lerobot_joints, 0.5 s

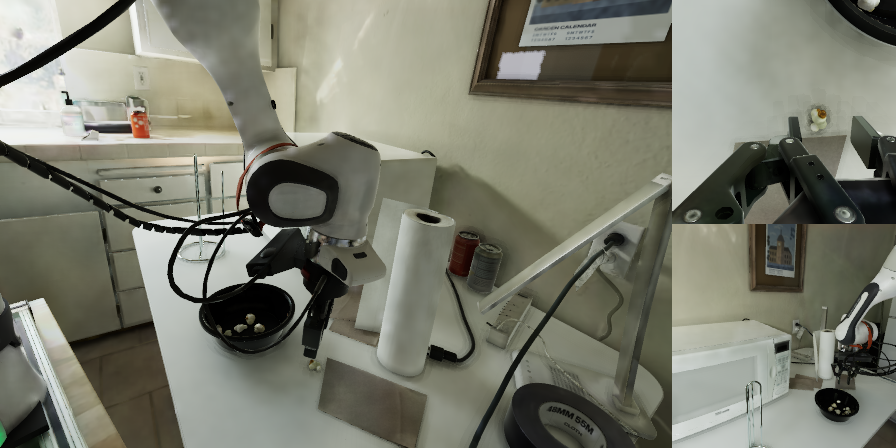R joints -30 14 1 -143 4 152 25, 388 -210 59, -6 9 -99, 85 52 -1, 43. Camera 55 -513 453, 72 60 -36, 66 -75 8
{"j1.pos": -30.0, "j2.pos": 13.6, "j3.pos": 0.7, "j4.pos": -143.4, "j5.pos": 4.1, "j6.pos": 152.3, "j7.pos": 24.7, "grip.pos": 48}

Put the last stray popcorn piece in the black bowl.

{"j1.pos": -30.3, "j2.pos": 20.0, "j3.pos": 1.1, "j4.pos": -142.2, "j5.pos": 4.6, "j6.pos": 158.5, "j7.pos": 23.9, "grip.pos": 48}
